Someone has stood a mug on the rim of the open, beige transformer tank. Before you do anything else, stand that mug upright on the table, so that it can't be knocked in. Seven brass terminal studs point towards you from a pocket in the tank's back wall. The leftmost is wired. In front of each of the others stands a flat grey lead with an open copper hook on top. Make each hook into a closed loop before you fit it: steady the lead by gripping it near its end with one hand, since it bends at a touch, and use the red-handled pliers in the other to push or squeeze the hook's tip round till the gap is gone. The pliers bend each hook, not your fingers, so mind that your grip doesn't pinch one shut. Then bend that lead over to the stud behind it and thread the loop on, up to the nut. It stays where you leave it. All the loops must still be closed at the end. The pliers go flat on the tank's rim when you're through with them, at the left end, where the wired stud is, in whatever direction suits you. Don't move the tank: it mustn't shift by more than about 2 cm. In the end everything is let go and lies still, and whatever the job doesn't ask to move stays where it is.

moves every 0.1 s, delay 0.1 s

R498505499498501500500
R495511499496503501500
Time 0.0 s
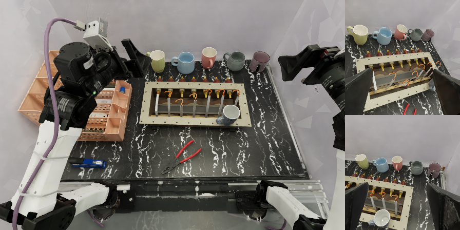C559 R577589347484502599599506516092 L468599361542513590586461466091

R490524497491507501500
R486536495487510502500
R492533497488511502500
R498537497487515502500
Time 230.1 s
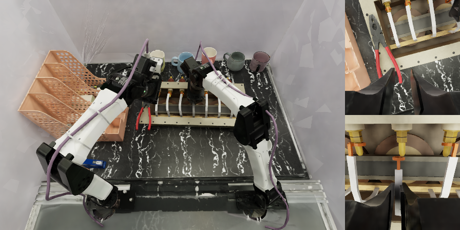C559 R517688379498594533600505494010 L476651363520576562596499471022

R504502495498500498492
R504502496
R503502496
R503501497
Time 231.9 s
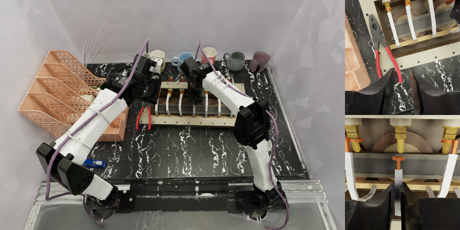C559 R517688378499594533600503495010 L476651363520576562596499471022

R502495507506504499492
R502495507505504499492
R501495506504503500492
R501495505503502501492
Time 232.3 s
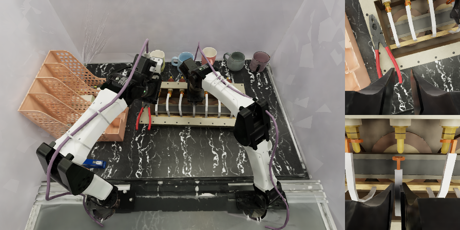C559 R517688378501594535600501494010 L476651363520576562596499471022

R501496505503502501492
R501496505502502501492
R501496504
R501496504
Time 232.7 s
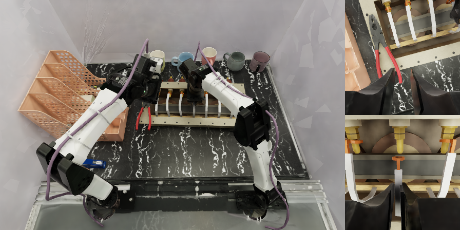C559 R517688378501594535600501493010 L476651363520576562596499471022

R501496504
R500496504
R500496504
R500496504
R500496504
R500496503
R500496504
R500496503
R500496503
R500497503
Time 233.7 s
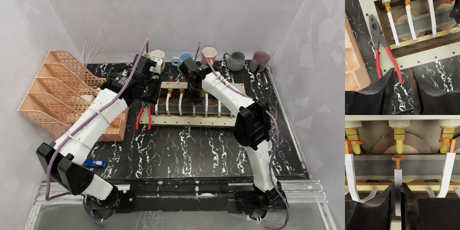C559 R517688379501593536600502492010 L476651363520576562596499471022

R500498503
R500499502
R500499502
R501500502
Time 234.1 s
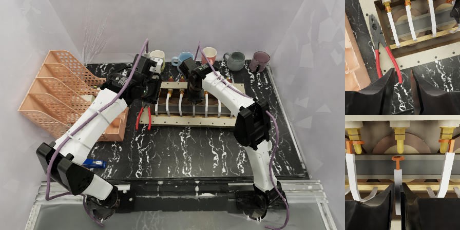C559 R517687379501593536600502492010 L476651363520576562596499471022

R500500502
R501500501
R501501501499500500492
R501502500498501500492
R502503499496501501492
R502505498494502501492
R503507496493502501492
R502508495493502501492
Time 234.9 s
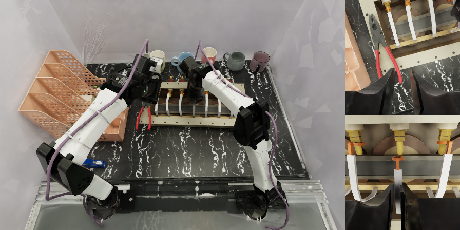C559 R518687380502594535600501491010 L476651363520576562596499471022

R501509493493502501492
R498509494495501501492
R496510496497501501492
R495511497
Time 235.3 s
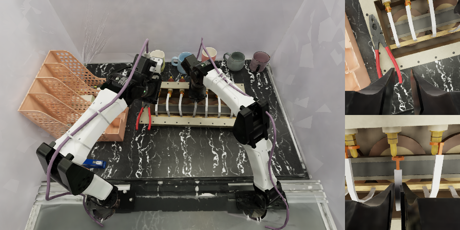C559 R519686380503594534599501489010 L476651363520576562596499471022

R495511498499499501492
R495511500501499501492
R495511501
R495511502503499501492
R495510504504499501492
R495511506505499501492
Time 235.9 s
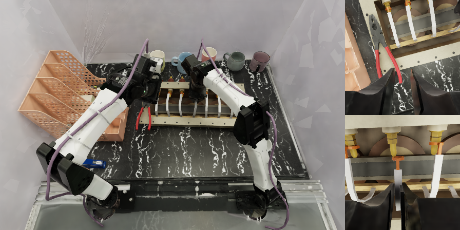C559 R520686380502594535599501489010 L476651363520576562596499471022

R495511508505499500492
R494511510506499500492
R494512513507499500492
R493512515508500500492
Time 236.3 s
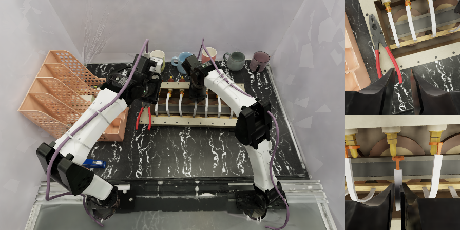C559 R520686381503593537599501489010 L476651363520576562596499471022

R493512518509499500492
R491512516508498501492
R490512512506497501492
R489512510504496501492
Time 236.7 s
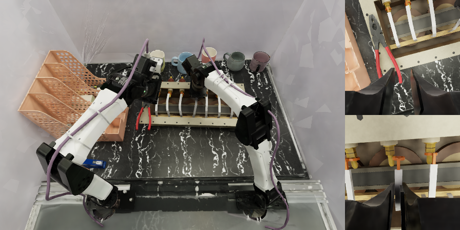C559 R521686384505590543599501486010 L476651363520576562596499471022

R489512510503496501492
R489513511503496501492
R489513511503496501492
R489513511503496501492
R489513511503496501492
R489513511503496501492
R489513511503496501492
R489512511503496501492
R489512511503496501492
R489512511503496501492
R489512511503496501492
R489512507501496501492
R489513502499496501492
R489513493495495502492
R489513484491494502492
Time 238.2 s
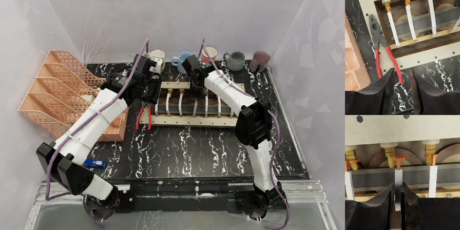C559 R521686384505590542599501487010 L476651363520576562596499471022

R489513475487494502492
R489513466483493502492
R489514457479493502492
R489514448475492502492
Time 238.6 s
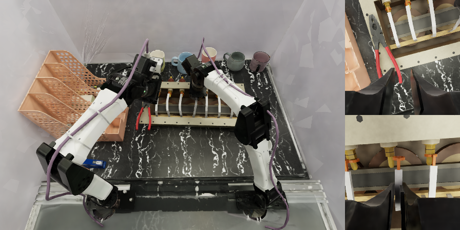C559 R521686384505591541599500487010 L476651363520576562596499471022

R490514445474492502492
R490515443474493502492
R490516451477494501492
R490515458481495501492
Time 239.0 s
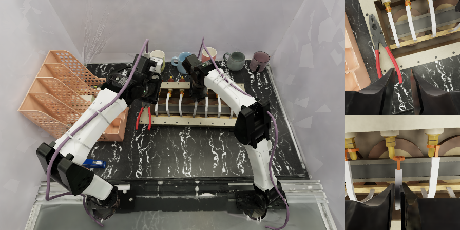C559 R520686380503594535599501490010 L476651363520576562596499471022

R491514465484495501492
R491514471487496500492
R490513475490495500492
R490513478491495500492
R491513477491495500492
R491512481493495500492
R491512484494495499492
R490511486495495499492
R490511489497495499492
R490510492498495499492
R490510492499495499492
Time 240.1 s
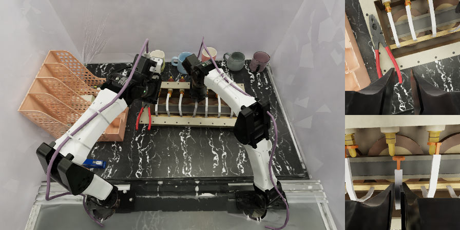C559 R520685381503594535599501490010 L476651363520576562596499471022

R490510491498495499492
R490510491498495500492
R490510488497495500492
R490510488497495500492
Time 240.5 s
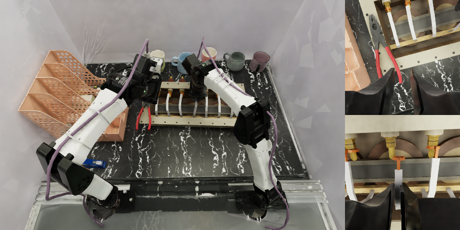C559 R520686382504593537599500489010 L476651363520576562596499471022

R489510487496495500492
R489509485495494500492
R491509485495495500492
R492508485494495500492
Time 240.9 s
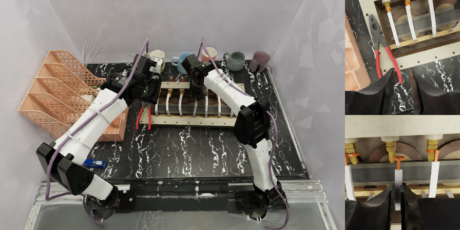C559 R520686383504592538599500490010 L476651363520576562596499471022

R492507484494496500492
R492507484494496501492
R493507484494496501492
R494507485494497501492
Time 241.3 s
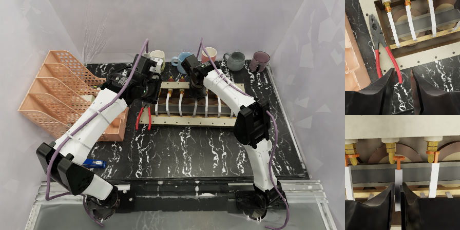C559 R520686383504592540600499491010 L476651363520576562596499471022

R494507485493497501492
R494507486493497501492
R494507486493498501492
R494504484494497501492
R495501482495497501492
R497495480498497501492
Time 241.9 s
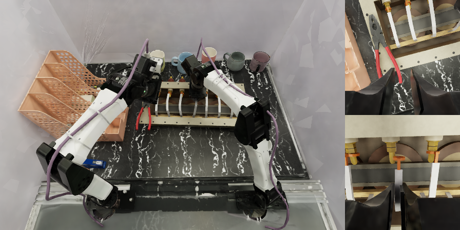C559 R520686382504592540600499491010 L476651363520576562596499471022

R498490477500497502492
R498490477499498502492
R499490481
R499491485497502503492
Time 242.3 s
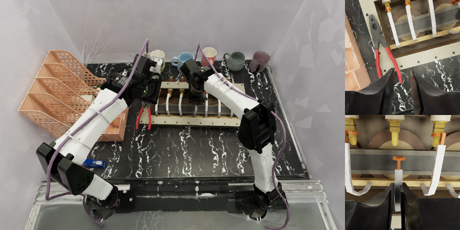C559 R519686375503592538600498497010 L476651363520576562596499471022

R499490486496504503492
R498491486494504503492
R498491486493505504492
R498493489492505504492
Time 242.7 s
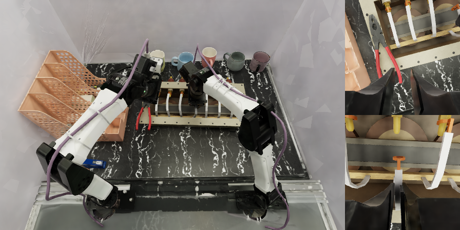C559 R519687370503595533600497499010 L476651363520576562596499471022

R497495493491505504492
R497497497491505504492
R497499499490505504492
R497501500490505505492
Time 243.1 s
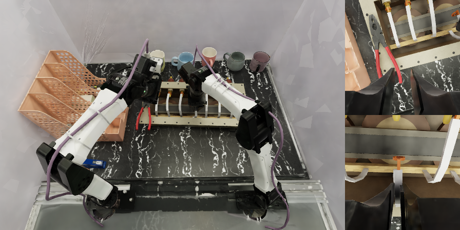C559 R519687368504597525600496499010 L476651363520576562596499471022

R496502501490505505492
R496501503494505505492
R496500506498506505492
R496499510502506505492
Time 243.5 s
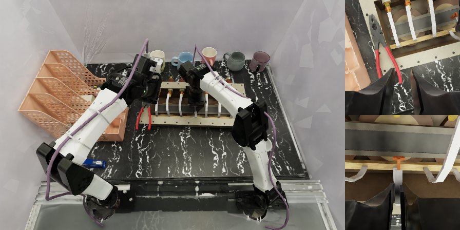C559 R519688368504598519600496500010 L476651363520576562596499471022

R496499514504506505492
R496499517506506505492
R495499520509506505492
R495498523511506505492
R495497526513506505492
R495494525512506505492
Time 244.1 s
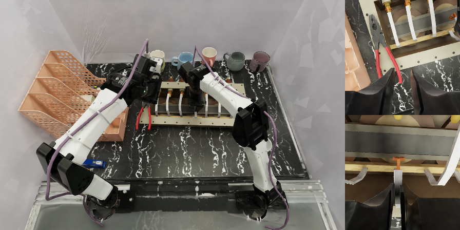C559 R518690368503598521600497500010 L476651363520576562596499471022

R496493527513506504492
R496492530515507504492
R496491529515507504492
R496490529515507504492
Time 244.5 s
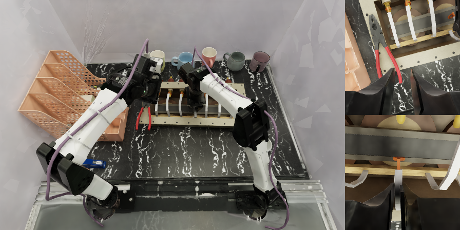C559 R518691369503597524600497501010 L476651363520576562596499471022

R497489530515507505492
R497488528514507505492
R497487527513507505492
R497486525512507505492
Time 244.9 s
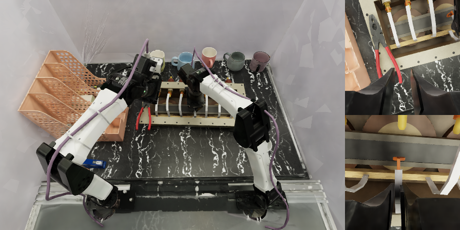C559 R518691370503597526600497501010 L476651363520576562596499471022

R497486524511507505492
R497486524511507505492
R497486524511507505492
R497486523510507504492
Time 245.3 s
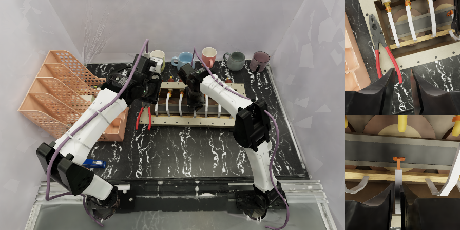C559 R518691372503596528600497500010 L476651363520576562596499471022

R497487520509506505492
R496487516507505505492
R495488512506504505492
R495489509504502504492
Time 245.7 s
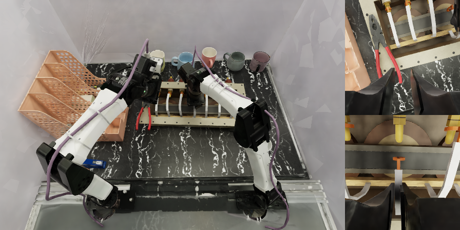C559 R518691375504594533600498495010 L476651363520576562596499471022

R495491505503501503492
R495492501501499503492
R496494499
R497495498
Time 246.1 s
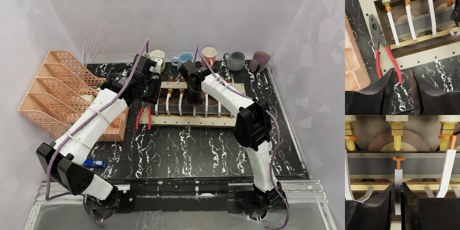C559 R518689377503593536600499494010 L476651363520576562596499471022

R497496497
R497497497
R498498496
R498498495
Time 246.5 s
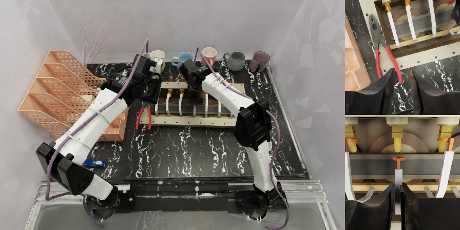C559 R518689378503593536600499493010 L476651363520576562596499471022

R498499495
R498500495
R498501496
R498501497
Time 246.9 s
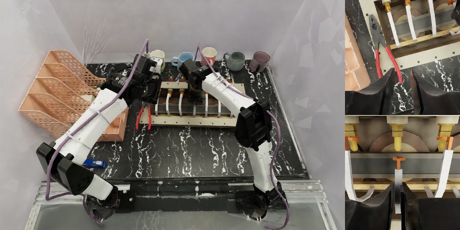C559 R518688377502593536600500494010 L476651363520576562596499471022

R498502497
R498502498
R498502498
R499502499
R499503499500499500491
R500503501
R501504502501500500491
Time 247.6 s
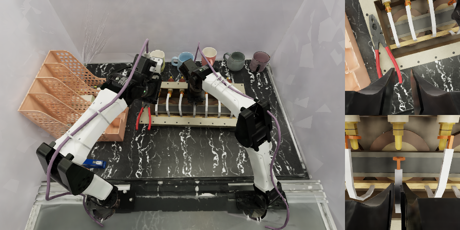C559 R518688377502593536600500494010 L476651363520576562596499471022

R502504503502500500491
R503505505
R503505505503500499491
R503506506503500499491
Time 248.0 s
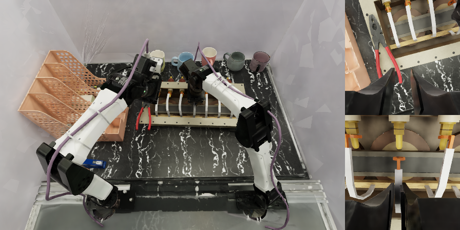C559 R518688377501593536600501495010 L476651363520576562596499471022

R504506506503500499491
R504506506
R504506505
R504506505
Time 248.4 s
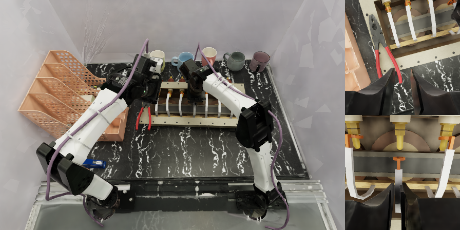C559 R518687377500593537600501496010 L476651363520576562596499471022

R504506504
R504506504
R504507503
R504507502
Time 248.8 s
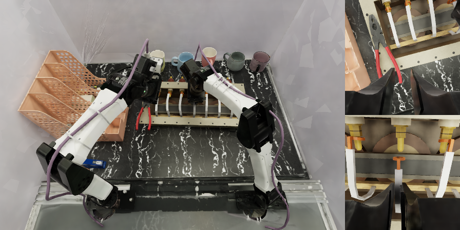C559 R517687378499592539600502496010 L476651363520576562596499471022

R504507500
R504506499
R504506498498501498491
R504506497498501498491
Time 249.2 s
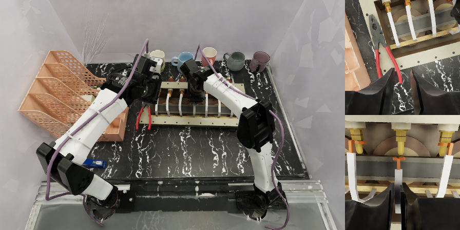C559 R517687379500592540600502496010 L476651363520576562596499471022

R504506497498501498491
R504505497497501498491
R504505496496501498491
R505504496495501498491
R506503495494501498491
R507502495493501498491
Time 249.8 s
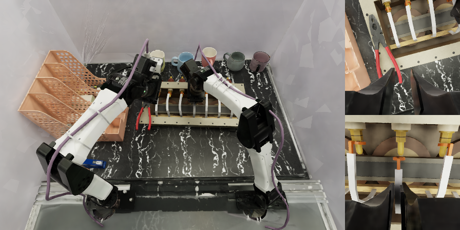C559 R517688379500592540600502496010 L476651363520576562596499471022

R507501494492501498491
R506501494493501499491
R507500495494501499491
R506500497496501499491
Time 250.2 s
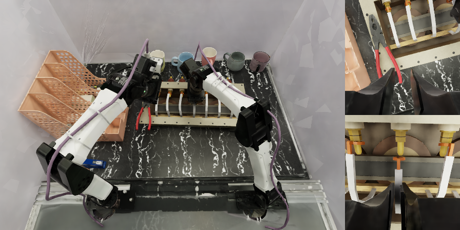C559 R517688379500593537600502495010 L476651363520576562596499471022

R506500498497501498491
R506501500498501498491
R506501501
R506501503499501498491
R505502504500501498491
R505502505501501498491
R505502507
R505503508503501498491
R505503510504501498491
R505503510504501498491
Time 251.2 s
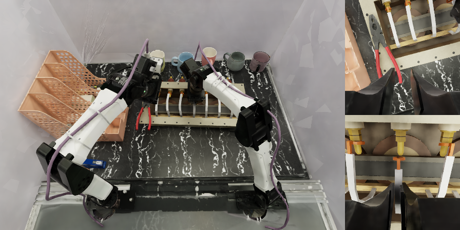C559 R517688380500592538600502495010 L476651363520576562596499471022

R505503510503501498491
R504502508503501498491
R504501507
R504502507
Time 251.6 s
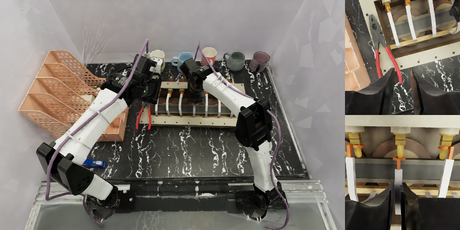C559 R517688380500592539600502495010 L476651363520576562596499471022

R505502507
R504502506
R504501506
R504502506
R504501506
R504501506
R504502506
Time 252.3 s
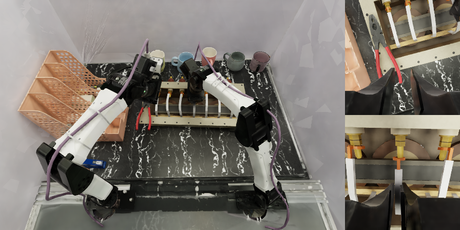C559 R518689381501592540600501495010 L476651363520576562596499471022

R504502507504501499491
R504502507504501499491
R504501503503500500491
R503499498501500500491
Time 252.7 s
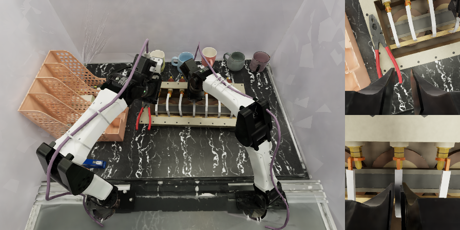C559 R518690384501589545600501494010 L476651363520576562596499471022

R503500499502500500491
R504500501502500499491
R504500503503500499491
R504500504504500499491
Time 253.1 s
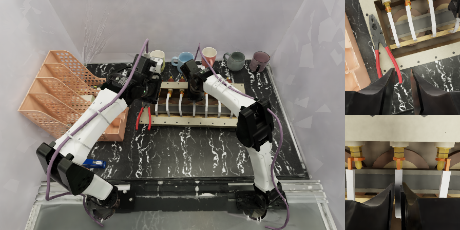C559 R518690384501589546600502495010 L476651363520576562596499471022

R503501506506500499491
R503501508507500498491
R503501510507500498491
R503502511508500498491
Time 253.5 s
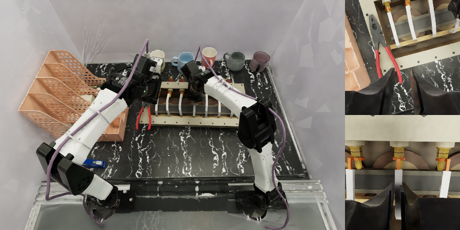C559 R518690384500587549600503495010 L476651363520576562596499471022

R502502513508500498491
R502502515509500498491
R502502515509500498491
R502502516509500498491
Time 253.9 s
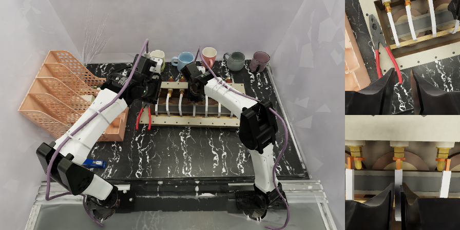C559 R518690384501586552600502495010 L476651363520576562596499471022

R502502516508500498492
R502501516507501499492
R502501516506501499492
R502501516506501499492
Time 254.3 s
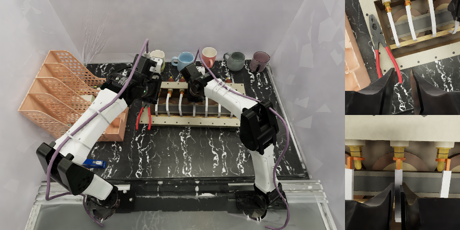C559 R518691384501585552600501496010 L476651363520576562596499471022

R502501516506501499492
R502501516506501499492
R502501516506501499492
R502501516506501499492
R502501514506501499492
R501500513505501499492
R501500509504500500492
R500499505502500500492
R500499503
R500498502
R500498502501500500516
R500498502501500500516
R500498502501500500514
R500501494
R500504489495498499500
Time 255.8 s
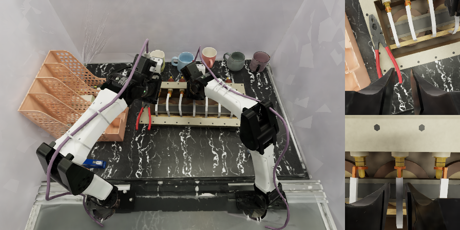C559 R518689388501582558600503494025 L476651363520576562596499471022

R500504487495498499500
R500504488495498499500
R500500486495498499500
R500495485495498499500
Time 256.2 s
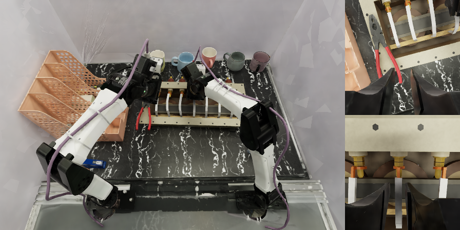C559 R519690386503583555600501494025 L476651363520576562596499471022

R499484483497499500500
R499472481
R500454479502500502500
R503437476505500502500
